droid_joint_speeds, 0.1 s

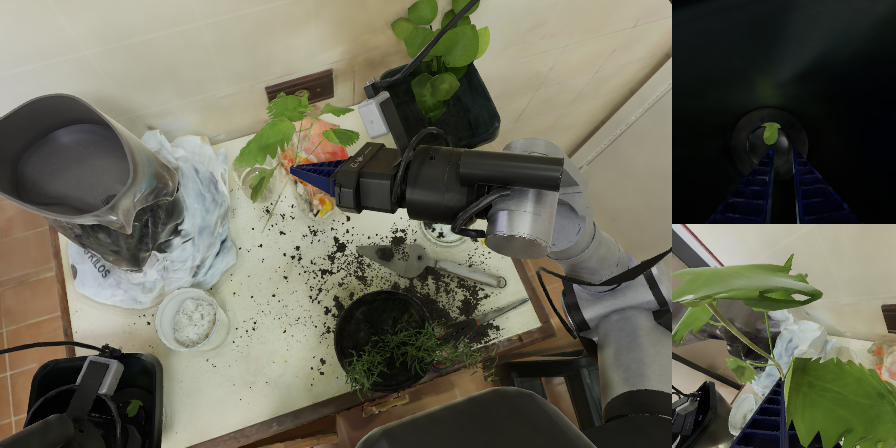R joints -44 -41 9 -123 -67 62 -54, 459 -5 252, 57 77 -27, 56 -61 -57, 2. L joints 58 92 56 -143 88 62 79, 239 332 58, 24 -13 -96, -47 -88 0, 20. Camera 179 33 840, 31 -10 -95, -31 -95 0

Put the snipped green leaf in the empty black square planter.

[0.00, 0.00, 0.00, 0.00, 0.00, 0.00, 0.00, 0.99, 0.00, 0.00, 0.00, 0.00, 0.00, 0.00, 0.00, 0.80]
